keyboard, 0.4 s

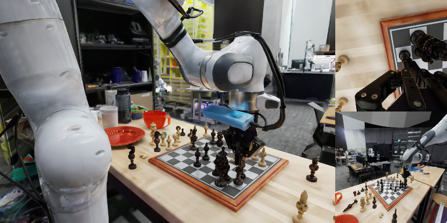R 207 297 551, 0 100 1, -53 -1 85, 8. Camera 395, 0 25 97, 100 1 0

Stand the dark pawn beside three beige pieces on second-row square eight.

> x8
